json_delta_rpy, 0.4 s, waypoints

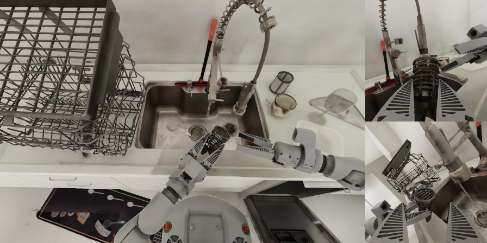R 424 -63 369, 34 93 -11, 71 -33 -63, 105. L 435 26 335, 78 -61 -13, -62 -77 -16, 58. Camera 171 135 931, 51 2 -86, 2 -100 -1

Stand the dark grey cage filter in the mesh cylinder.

{"right": {"position": {"x": 18.8, "y": 52.4, "z": -2.9}, "rotation": {"roll": 1.4, "pitch": 0.4, "yaw": -1.0}, "grip": 0.88}, "left": {"grip": 0.44}}
